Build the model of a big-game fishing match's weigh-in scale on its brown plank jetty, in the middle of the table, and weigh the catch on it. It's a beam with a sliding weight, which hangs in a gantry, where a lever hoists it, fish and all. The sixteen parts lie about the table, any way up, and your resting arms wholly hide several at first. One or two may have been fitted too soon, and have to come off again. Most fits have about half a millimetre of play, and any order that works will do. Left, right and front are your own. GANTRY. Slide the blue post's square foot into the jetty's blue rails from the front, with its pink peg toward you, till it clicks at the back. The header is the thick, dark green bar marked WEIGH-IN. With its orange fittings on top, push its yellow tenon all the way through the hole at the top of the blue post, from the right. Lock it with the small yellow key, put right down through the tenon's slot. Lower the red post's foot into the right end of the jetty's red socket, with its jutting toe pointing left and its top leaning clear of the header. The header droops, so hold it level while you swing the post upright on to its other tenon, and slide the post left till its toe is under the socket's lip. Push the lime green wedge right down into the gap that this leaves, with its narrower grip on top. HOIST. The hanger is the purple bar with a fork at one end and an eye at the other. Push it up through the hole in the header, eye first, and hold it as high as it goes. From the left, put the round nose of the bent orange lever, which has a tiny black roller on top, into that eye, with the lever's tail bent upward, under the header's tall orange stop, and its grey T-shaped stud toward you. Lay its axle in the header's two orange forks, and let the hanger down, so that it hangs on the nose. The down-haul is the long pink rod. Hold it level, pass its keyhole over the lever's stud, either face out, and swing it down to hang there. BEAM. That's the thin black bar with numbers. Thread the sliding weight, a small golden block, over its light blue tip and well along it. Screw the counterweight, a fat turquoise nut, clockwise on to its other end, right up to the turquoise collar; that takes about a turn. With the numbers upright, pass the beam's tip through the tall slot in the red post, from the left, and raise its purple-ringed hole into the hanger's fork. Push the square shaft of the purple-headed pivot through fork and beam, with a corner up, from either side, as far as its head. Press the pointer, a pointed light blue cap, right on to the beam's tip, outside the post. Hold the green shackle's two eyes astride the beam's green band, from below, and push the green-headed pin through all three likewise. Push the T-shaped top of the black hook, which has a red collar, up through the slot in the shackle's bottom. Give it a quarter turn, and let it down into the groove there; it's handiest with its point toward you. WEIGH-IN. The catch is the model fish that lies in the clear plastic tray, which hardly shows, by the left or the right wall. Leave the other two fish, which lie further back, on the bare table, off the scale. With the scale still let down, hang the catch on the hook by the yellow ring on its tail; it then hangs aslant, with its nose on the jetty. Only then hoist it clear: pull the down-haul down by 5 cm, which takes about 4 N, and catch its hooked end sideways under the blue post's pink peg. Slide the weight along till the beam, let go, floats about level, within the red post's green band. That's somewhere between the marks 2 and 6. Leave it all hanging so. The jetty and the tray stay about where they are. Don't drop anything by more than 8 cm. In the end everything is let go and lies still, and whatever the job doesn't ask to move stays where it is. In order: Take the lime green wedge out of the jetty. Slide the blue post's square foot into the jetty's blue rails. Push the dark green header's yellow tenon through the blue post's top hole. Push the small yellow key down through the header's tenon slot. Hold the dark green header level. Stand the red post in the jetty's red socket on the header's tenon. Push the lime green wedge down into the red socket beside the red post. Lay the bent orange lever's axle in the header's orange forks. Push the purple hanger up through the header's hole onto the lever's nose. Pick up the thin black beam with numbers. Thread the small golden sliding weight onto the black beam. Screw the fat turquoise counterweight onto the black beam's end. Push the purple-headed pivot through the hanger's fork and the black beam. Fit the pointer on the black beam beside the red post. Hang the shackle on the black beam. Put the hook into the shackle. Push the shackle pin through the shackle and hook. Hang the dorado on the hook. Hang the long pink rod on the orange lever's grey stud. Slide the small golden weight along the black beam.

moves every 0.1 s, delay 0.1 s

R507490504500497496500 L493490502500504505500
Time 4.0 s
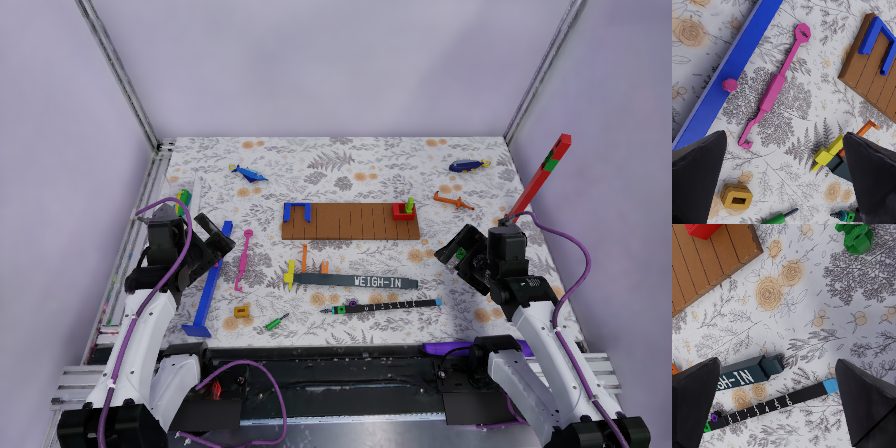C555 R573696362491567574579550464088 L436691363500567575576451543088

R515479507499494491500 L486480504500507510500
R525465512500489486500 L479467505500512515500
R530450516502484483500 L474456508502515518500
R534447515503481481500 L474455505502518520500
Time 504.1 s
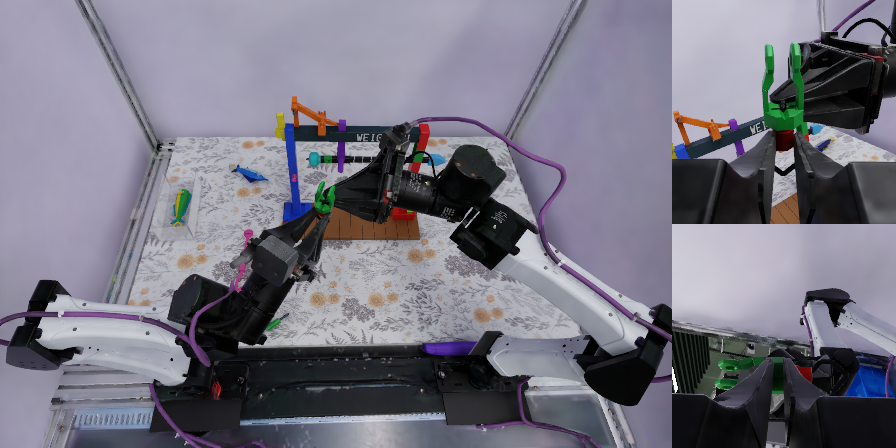C555 R497606340402490519492599512010 L498611335551453572585516449014

L500503500
L500503500
L500503500
L500503500
L500503500
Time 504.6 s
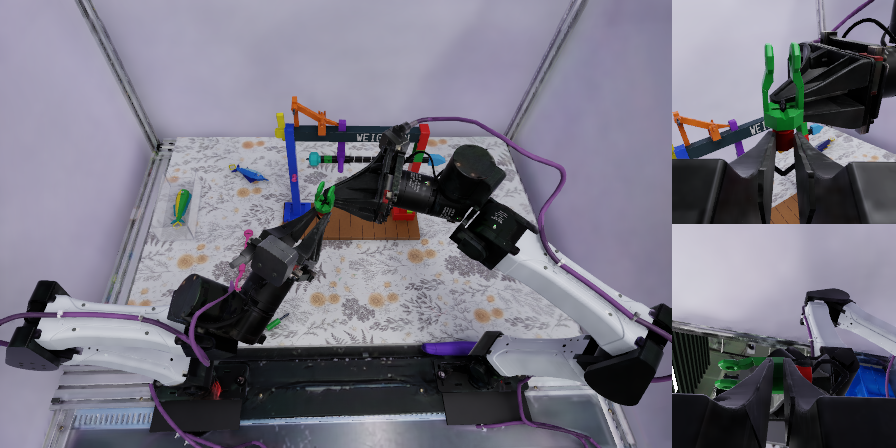C555 R497606340402490519492599512009 L497611335552453571585516449014

L500503500
L500502500
hold
hold
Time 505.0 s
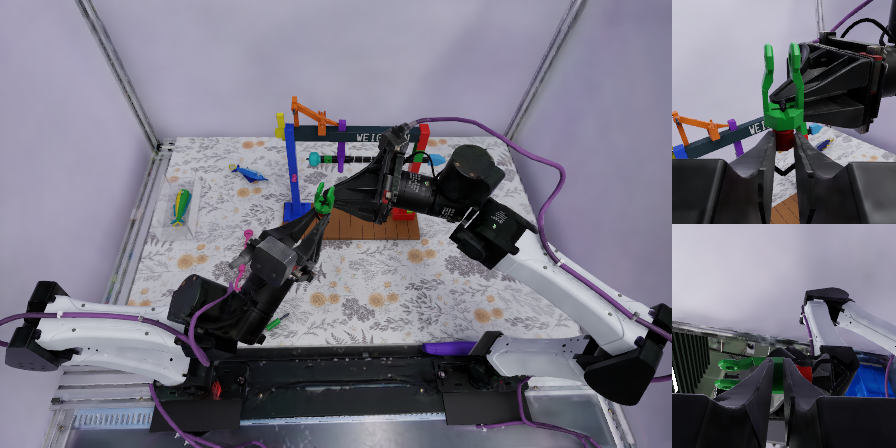C555 R497607340402490519492599512009 L497611335552453571584516449014

R501498500
R501498500
R501498500
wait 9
L500501500499499500514
L500501500499499500514
L500501500499499500513
R500498499 L500502501
L500502501
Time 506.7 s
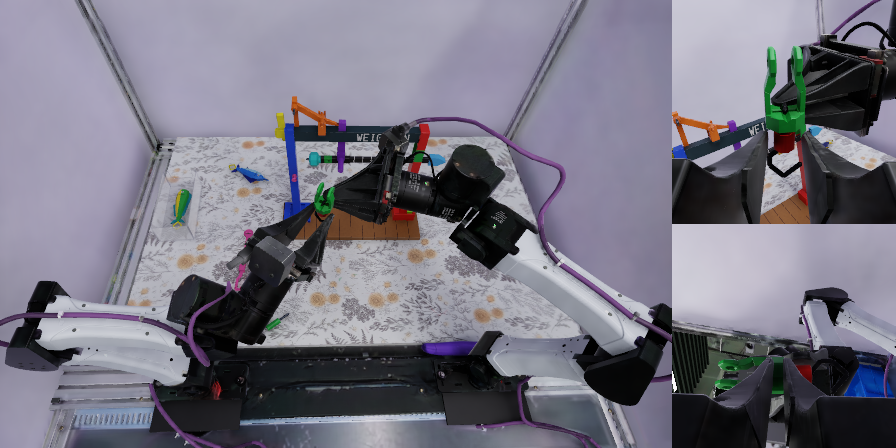C555 R497607340402490519493599512010 L497611335551452571585514449027

L500502501
L499502501
L499502502
L498501502
hold
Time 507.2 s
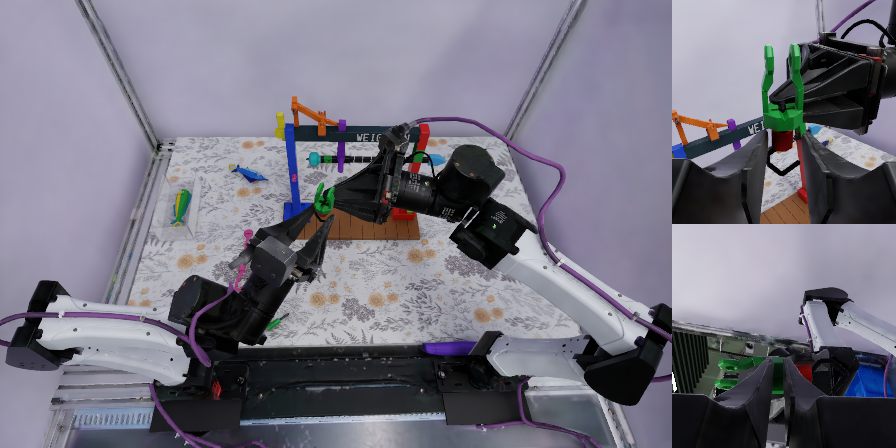C555 R497607340402490519493599512009 L497611335551453572585514449027

hold
hold
hold
hold
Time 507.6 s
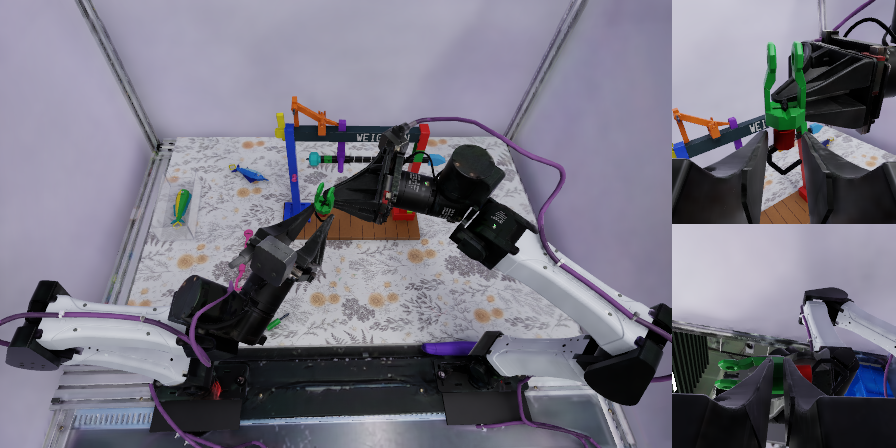C555 R497607340402490519493599512009 L497612335551453572585514449027

hold
L495503494
L492506489
L489508486
L489508492
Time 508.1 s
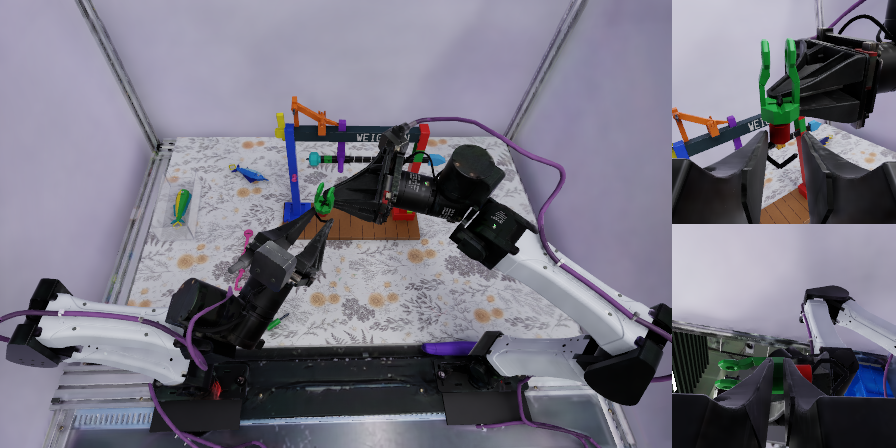C555 R497607340402490519493599512009 L497613332553454571584516448027

L489506496
L489505497500497498500
L490506495
L490506494
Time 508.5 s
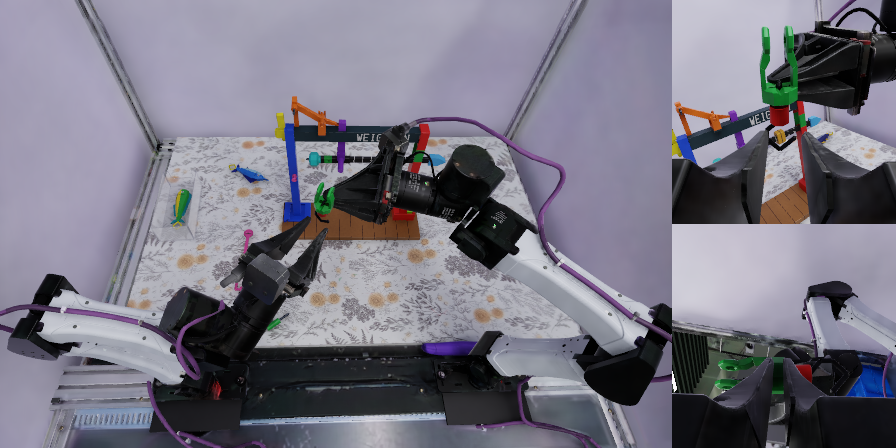C555 R497607340402490519493599512010 L495614329553454571584516449027

L490506496
L489505496
L491505497
L493504498
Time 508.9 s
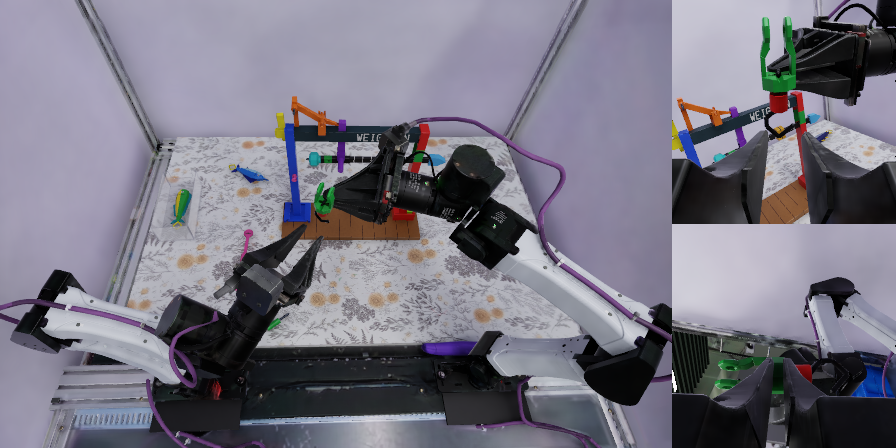C555 R497606340402490519492599512010 L493616327552453572584516449027

L495503501
L497503501
L498503501
L498503501
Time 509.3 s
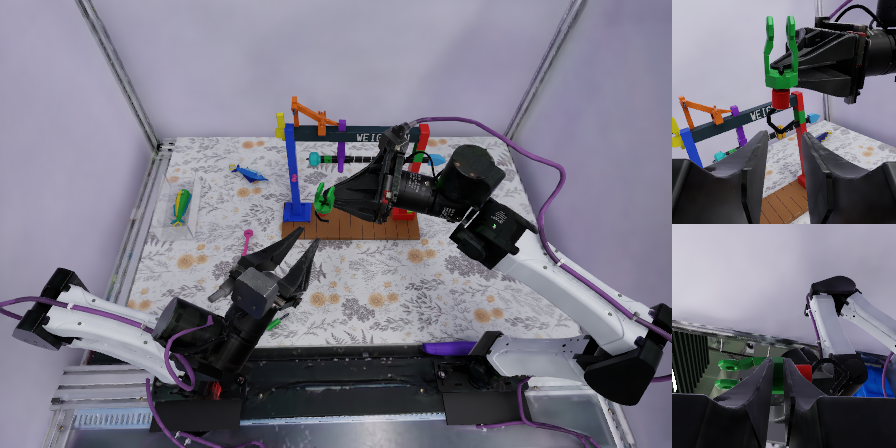C555 R497606340402490519492599512010 L492615327551453572585515449027

L499503500
hold
hold
hold
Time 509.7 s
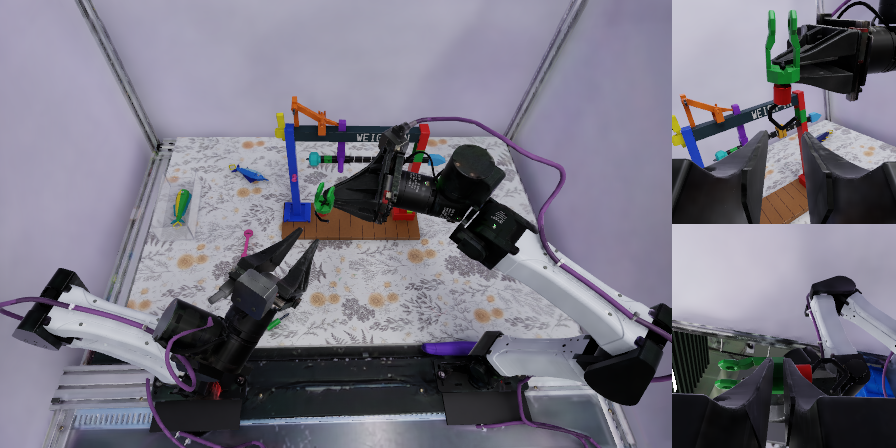C555 R497606340402490519492599512010 L492616327551453572585515450027

hold
hold
hold
R494510509496504497492 L498512501495501506514
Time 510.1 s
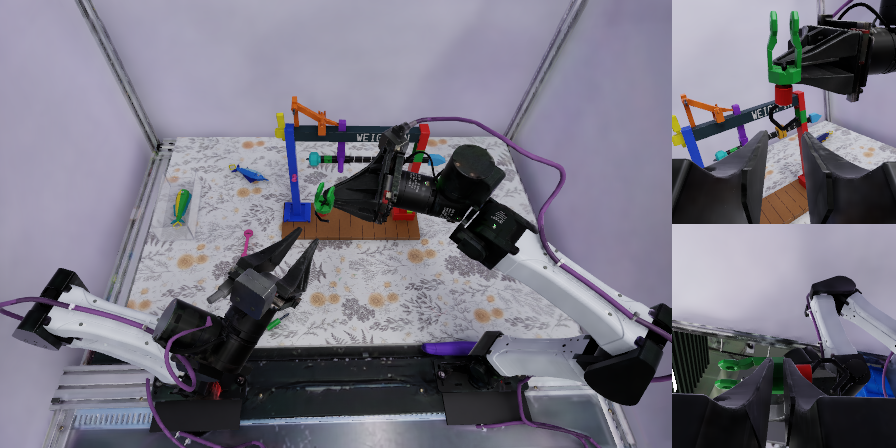C555 R497606340402490519492599512010 L492616327551453572585514450027

R487520518493508494492 L495524502489501510514
R482531527490511491492 L494532503485501514510
R479541533487514488492 L496537503483501516500
R482542533488514487492 L501537502485501517500
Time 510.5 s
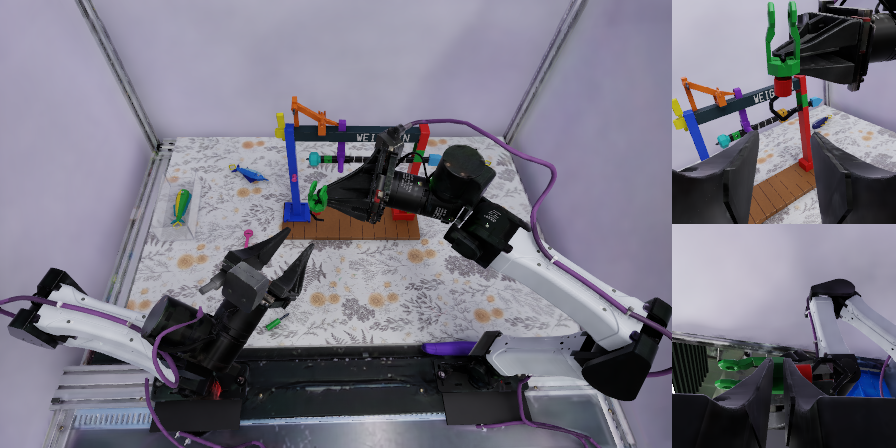C555 R493611345403496525497600508010 L488621328554464576584514447040

R485540534490516489492 L501535501486501516500
R487537536492517491492 L501532500486501515500
R488538538493518492492 L498531501485500514500
R491531530494514493492 L497522501488500510500
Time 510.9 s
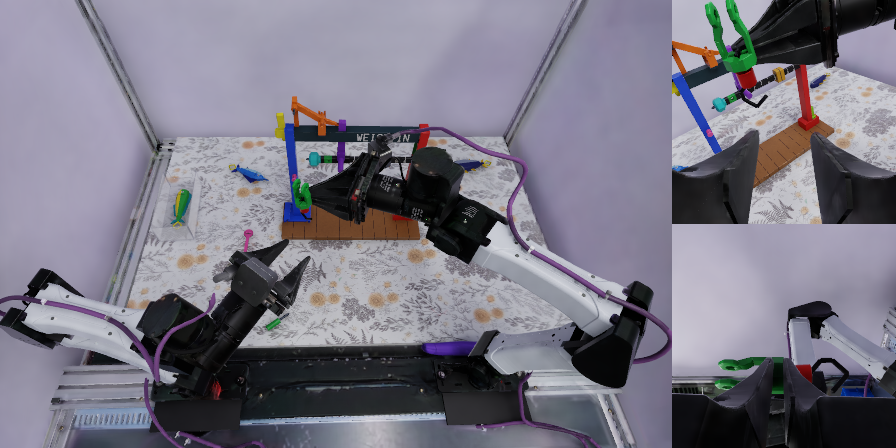C555 R489621353407506537507600500010 L487630328559482579581519444040

R494532532496515494492 L496523501488500509500
R496534533497516496492 L494525502488500510500
R496538538498518496492 L492526504486499510500
R496536531497514496492 L492518504489499507500
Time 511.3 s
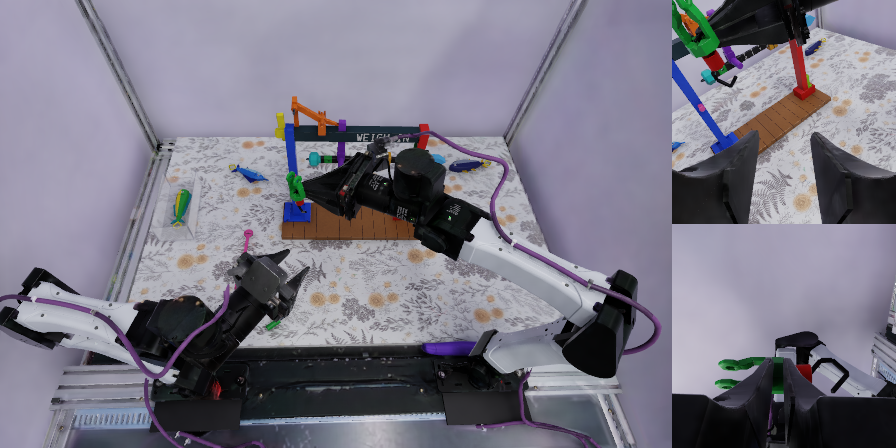C555 R487627362413510549510599496010 L486636328560496580579521442040

R498539532497515496492 L494521503488500508500
R501538533498516497492 L496524501487501510500
R503542537499519497492 L495525501485501511500
R502537530499515496492 L496519500488501508500
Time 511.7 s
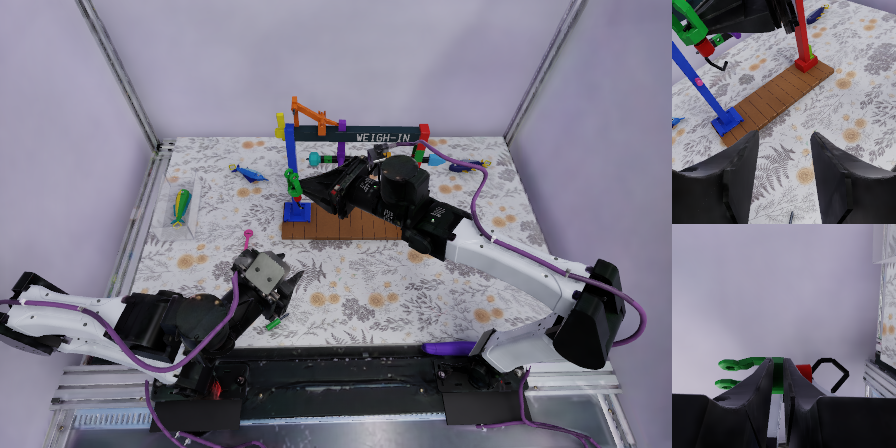C555 R486636370421513559511599493010 L484642329559509580577521440040

R506538531499516496492 L495522499487501508500
R509536531499517497492 L494523500486501508500
R511541534499519497492 L493522501485500509500
R514549536499521496492 L493524501484500510500
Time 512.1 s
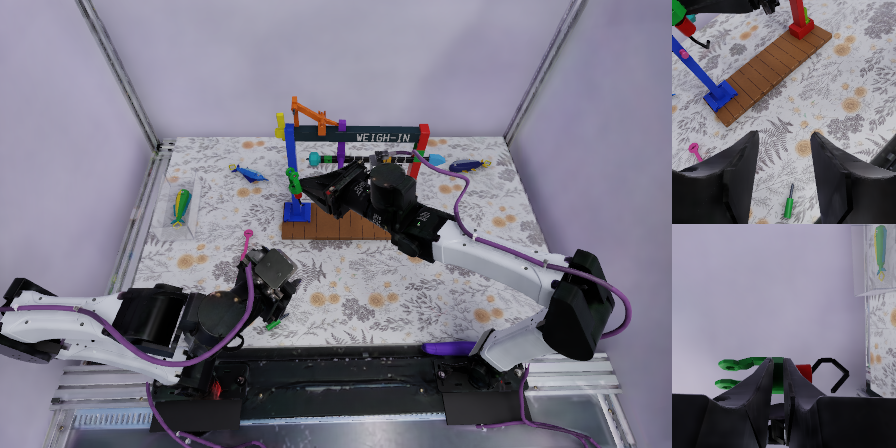C555 R486644378429515569512599492010 L483650330559524577574522437040

R517551536499522495492 L493526499483501510500
R520546534500522496492 L494525498484501510500
R523543532500522496492 L493524498483501510500
R527543531500523497492 L494523497483501509500
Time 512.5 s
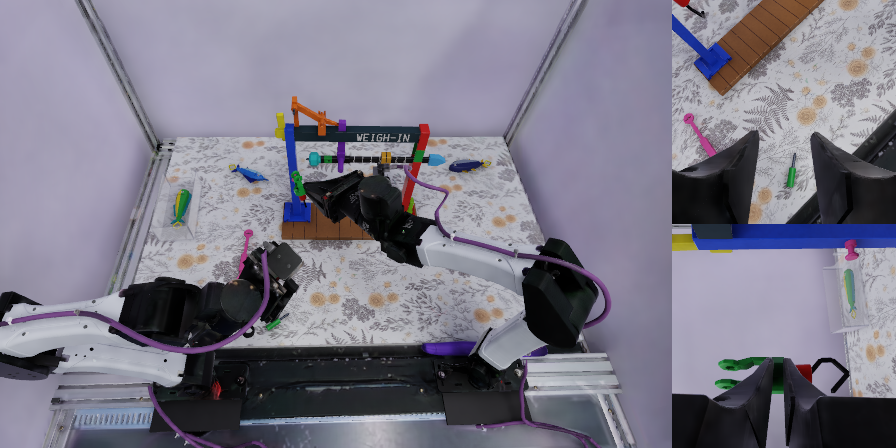C555 R489656386443517580515598489010 L480658330554542573571522434040

R528542529500522496492 L495521497484501508500
R531544527500523496492 L495521497484501508500
R534545526501523496492 L496521496483501509500
R534542522501522496492 L496520498484501509500
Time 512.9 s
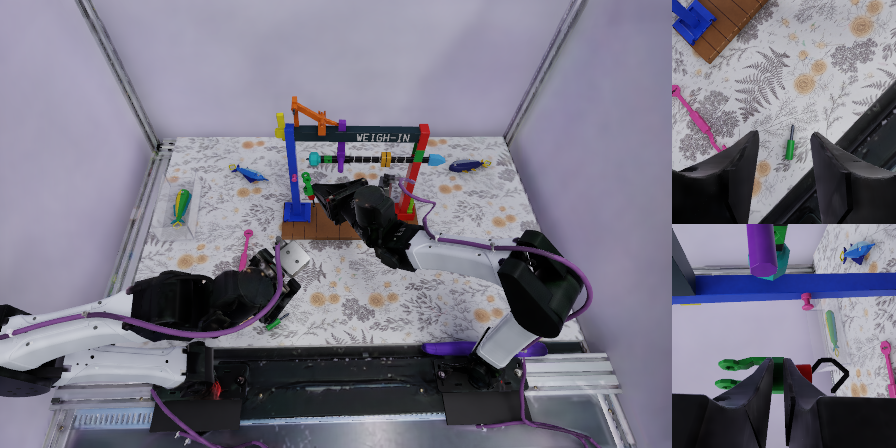C555 R494666394458518589515598487010 L478667331549558565570520431040

R530541528503520499492 L496519497485502509500
R525536534505518503492 L496518497485502508500
R521535538507516506492 L496517497486503508500
R520533540510513509492 L495520498485502510500
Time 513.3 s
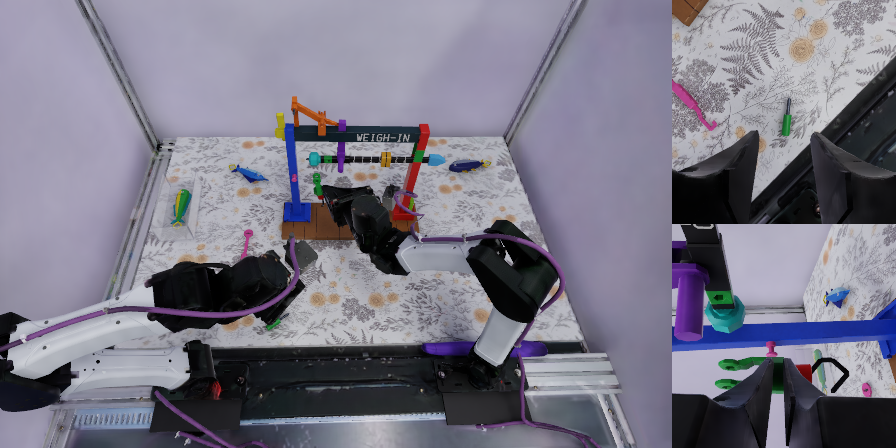C555 R499678403472515595512599488010 L476675331540573555568517428040

R517525540514509512492 L494523498484503511500
R514513533514506512492 L495520498486502510500
R510490522512504510492 L494523499484503511500
R503465511510501508492 L493526498483503512500
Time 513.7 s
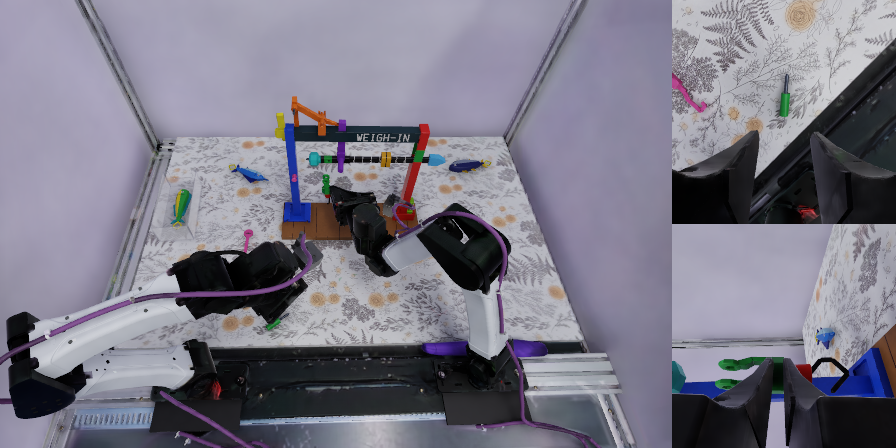C555 R505690414481507598504600494010 L474682331532584544566514426040

R500461505508500506492 L491532499481502514500
R499472502505499504492 L490535498479503516500
R501482500503500502492 L489536497479503516500
R501488499 L487537497478503516500
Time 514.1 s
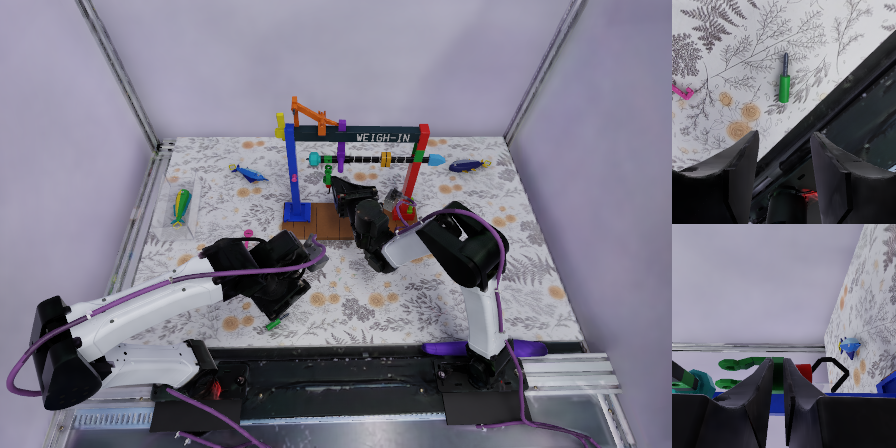C555 R504683415480500598499600500010 L472693333518595526564509423040

R500489499 L490525496484502511500
R501489500 L491522495486502510500
R502490500 L491519495487502508500
R501493500 L491520496487501509500
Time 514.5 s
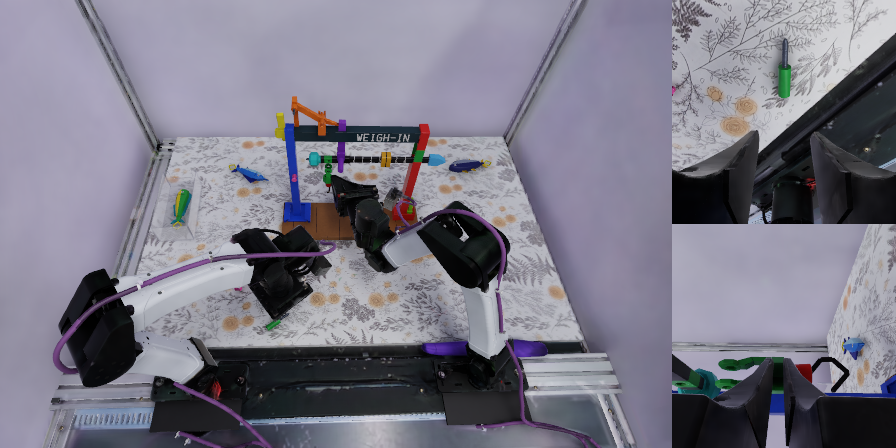C555 R504681415480499598498600501010 L470701333508599512561505421040

R500497500 L491517497489500508500
L493514496492500505500
R500504501 L496510496495500502500
R500504500 L496510497496500501500
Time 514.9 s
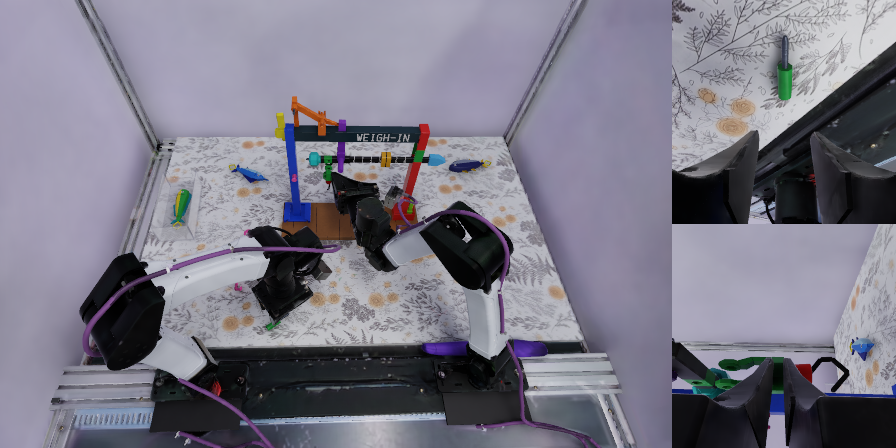C555 R504680415480498598497600502010 L469706332501600504561502420040

R500504500 L498511498497499501500
R500504500 L498511499497499501500
R500503500 L499511499497499501500
R500503500 L499510499
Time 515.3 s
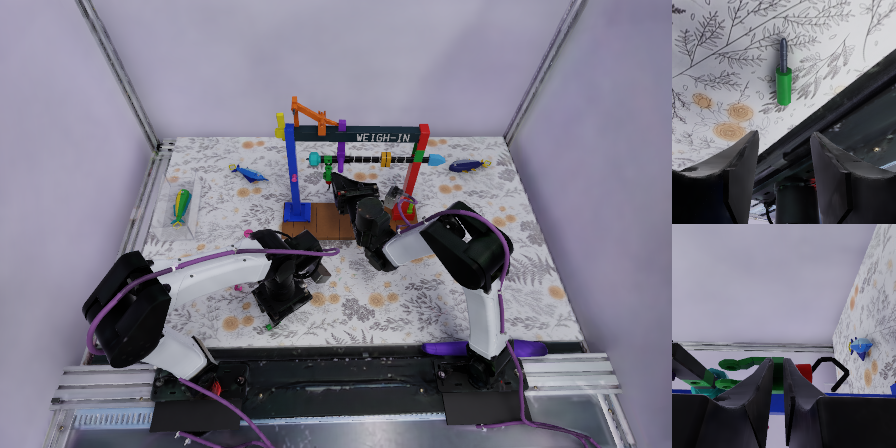C555 R504680415480498598498600501010 L468709332501600503560502420040

R500502500 L499507499
L498504499
L498502499
L498501499
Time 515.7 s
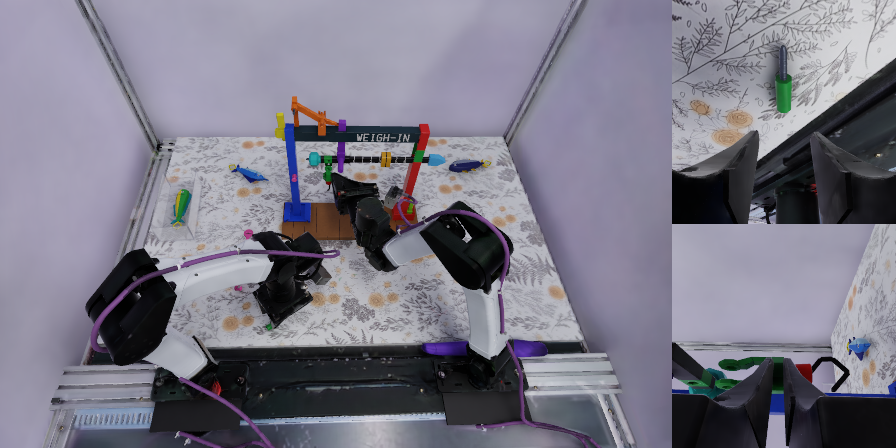C555 R504680415480499598498600501010 L469710332501600503560502420040

L498501498
L497501498
L498501498
L498501498
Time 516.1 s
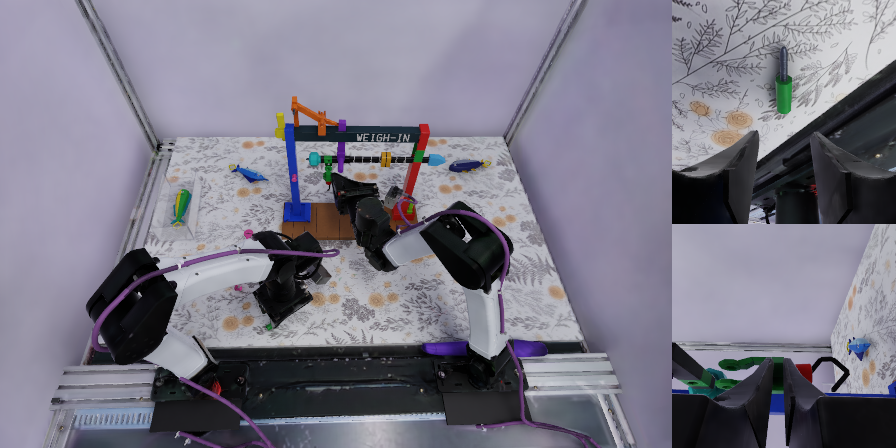C555 R504680415480499598498600501010 L468710333501600502561501421040

L498500498
L499499499
L499499499
hold
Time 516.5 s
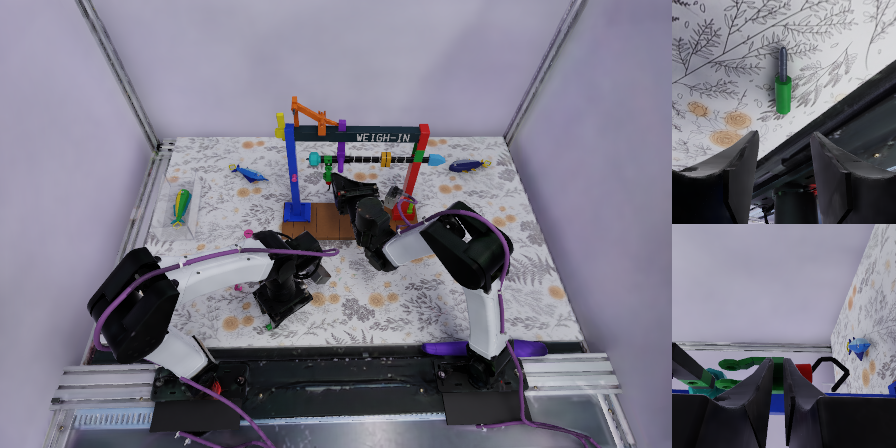C555 R504680415480499598498600501010 L468711332501600501561500421040

L500506500
L500513500
L500513500
L501516500
L504514503
L504514504502500497500
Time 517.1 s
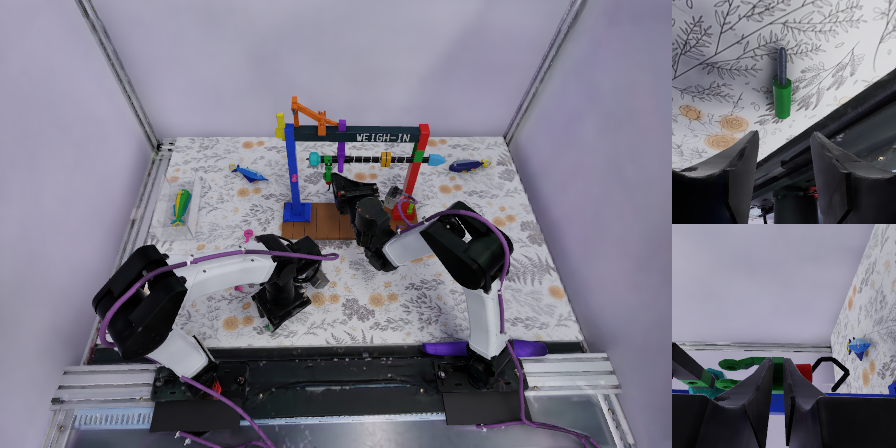C555 R504680415480499598498600501010 L467714331499600499561500421040

L504511503502500498500
L504510504502500498500
L505509504502500498500
L504511503
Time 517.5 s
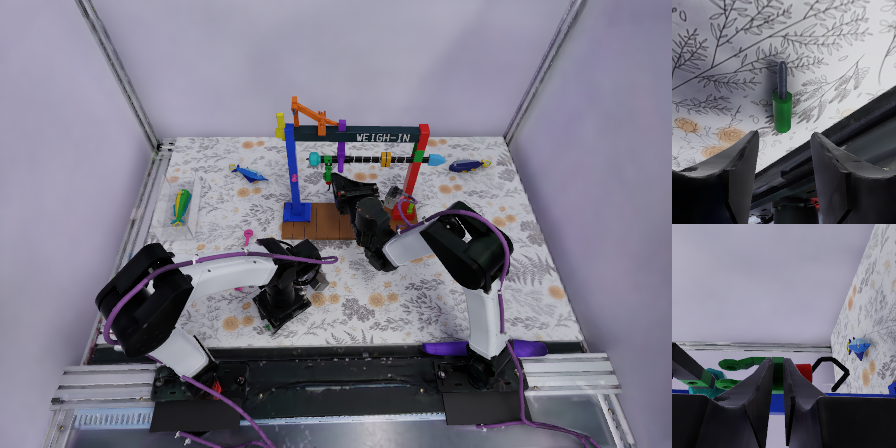C555 R504680415480499598498600501010 L467717331499600499561500421040

L504511503
L504510503
L504507503502501498500
L504505503502501498500
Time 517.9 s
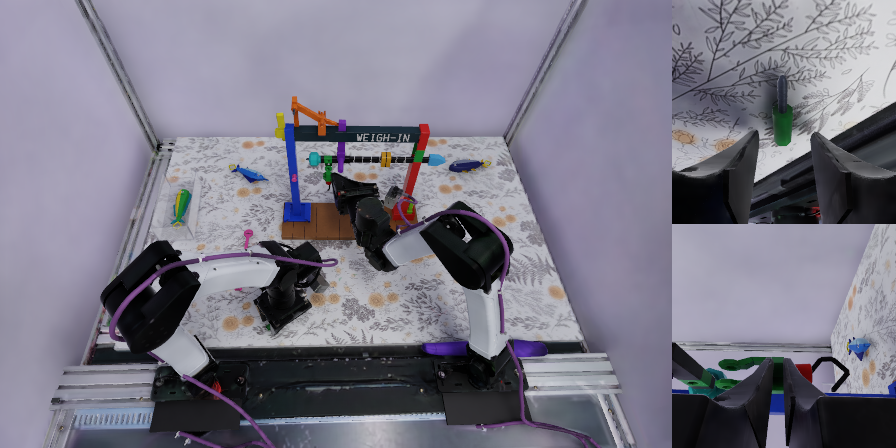C555 R504680415480499598498600501010 L467720331499600499561500421040

L503503502
L503502502
L503502502
L502502501
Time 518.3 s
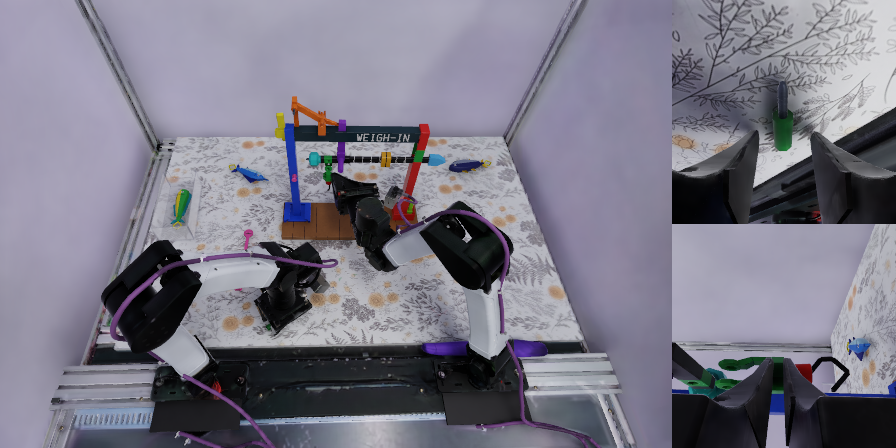C555 R504680415480499598498600501010 L468720332500600500561500421040

L502501501
hold
hold
L501499501501500499460
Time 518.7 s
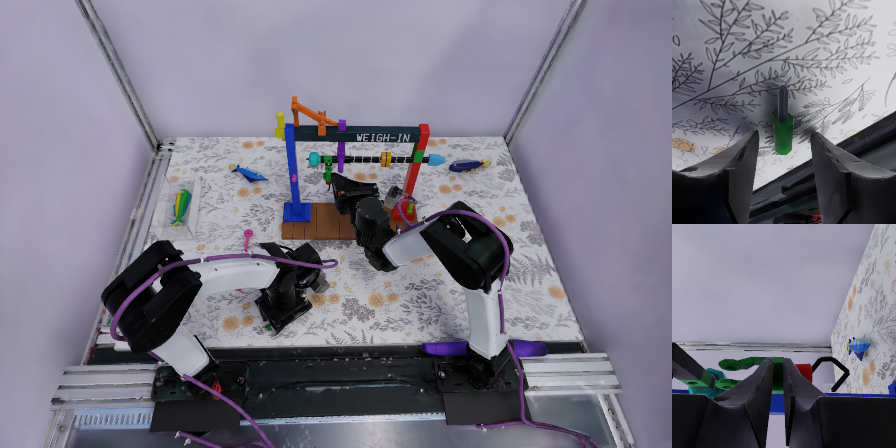C555 R504680415480499598498600501010 L468721332501600501561500421040

L501499500501500500460
L501499500501500500474
L500499500500500500489
L500499501500499500489
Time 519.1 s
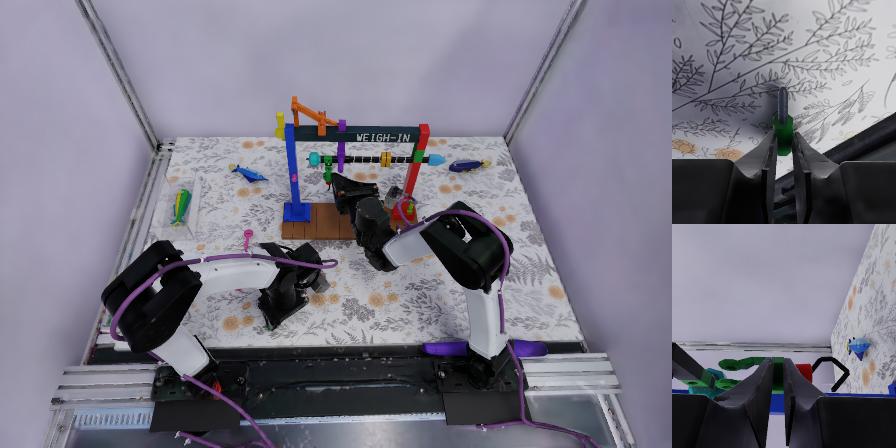C555 R504680415480499598498600501010 L468721332501600501561500421012

L500499501500499500489
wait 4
L501487500500498500490
L501474500500497500490
L504472503501489500490
L507475505501481499490
L507485503500475500490
L504492502499471501490
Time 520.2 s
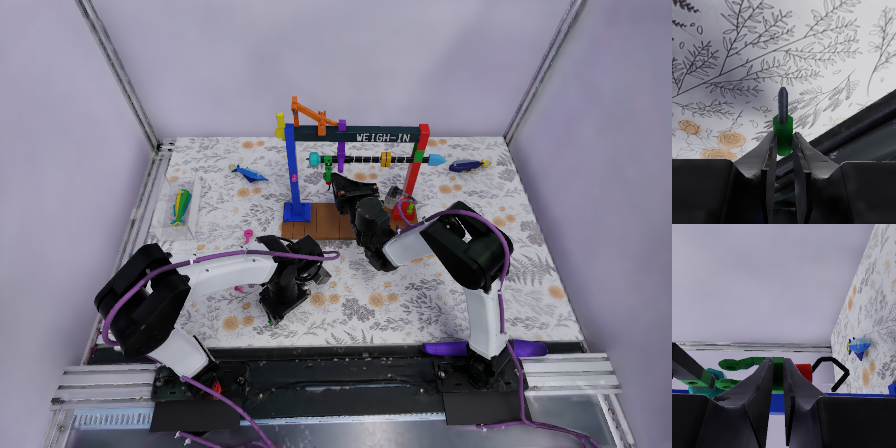C555 R504680415480499598498600501010 L470715333502600502569500428012

L505494504499469501490
L506495506499468501490
L508495507499468501490
L508496506499468502490
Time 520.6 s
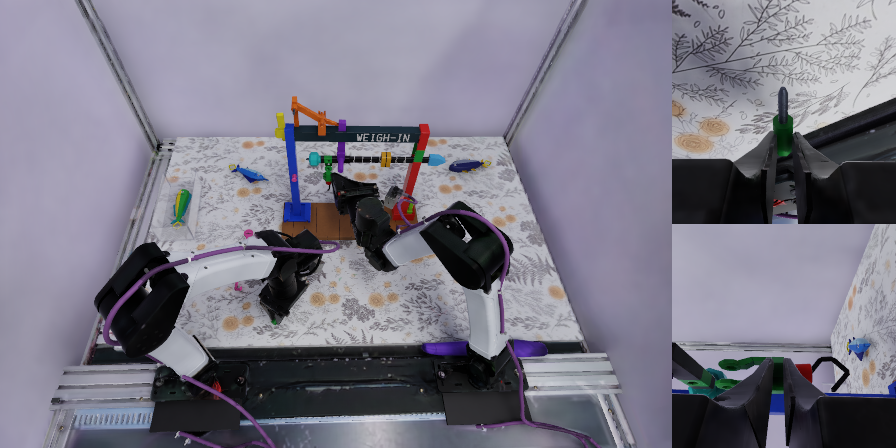C555 R504680415480499598498600501010 L472713334502600503586500449012

L507497506498468502490
L507497506499468502490
L506498507499467502490
L507498507499467501490
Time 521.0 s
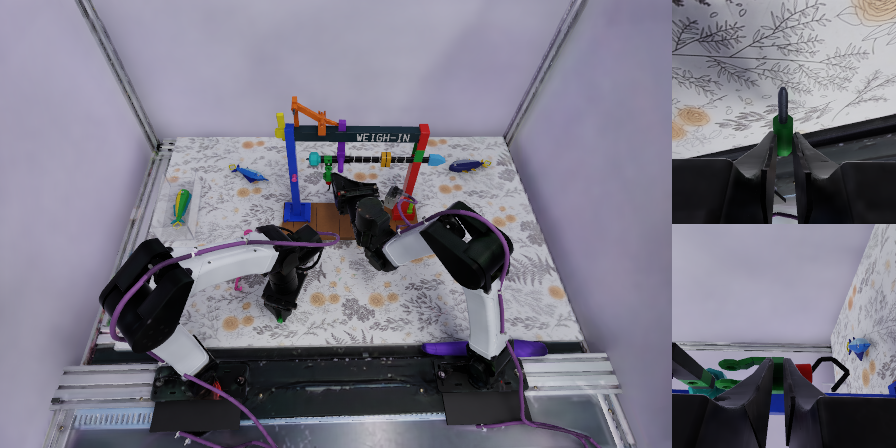C555 R504680415480499598498600501010 L475713335501600502597500474012

L505503507499475501490
L503506506499482501490
L502509505499489501490
L502510504500492501490
